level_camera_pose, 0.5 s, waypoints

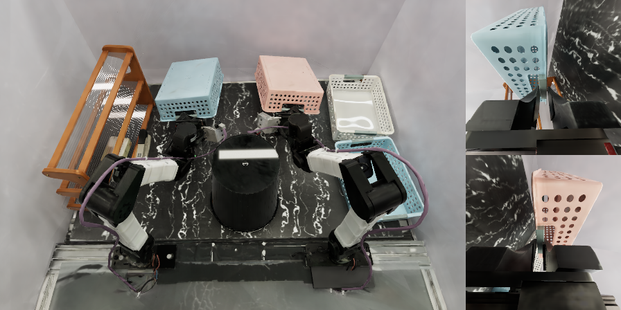R 192 779 639, -14 26 96, 12 -95 28, 14. L -184 785 621, 7 23 97, 13 96 -24, 14. Camera 940, -2 86 51, 100 2 0
R548695410486526596512405528014 L454696405507523597513596476014

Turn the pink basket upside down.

R549713413490537592498407537000 L450712407498536593499593464000
